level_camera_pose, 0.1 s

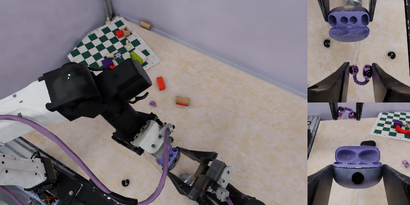R 58 544 68, -81 -11 57, 58 1 82, 65. L -17 500 102, 57 71 -42, -58 -2 -81, 29. Camera 753, 1 92 40, 100 -1 0
R514636267419489557558501582065 L496625275557571458442498419029

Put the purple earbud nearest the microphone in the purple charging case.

R514636267419489557558501582023 L502620271557570458441499419000
